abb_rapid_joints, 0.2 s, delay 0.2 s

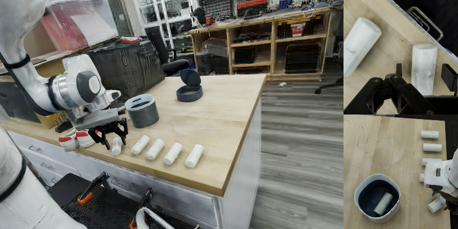R joints -4 7 23 -161 -15 167 -7, 344 140 28, 1 -1 -100, -63 78 -2, 59. Camera -21 -418 433, 71 52 -48, 48 -85 -22
MoveAbsJ [-4.0,7.2,22.9,-160.7,-14.7,167.2,-7.0], vmax, fine, tool0;
g_MoveTo 58.6;

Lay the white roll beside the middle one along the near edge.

MoveAbsJ [-3.1,10.6,21.2,-159.4,-17.4,169.0,-4.9], vmax, fine, tool0;
g_MoveTo 58.4;
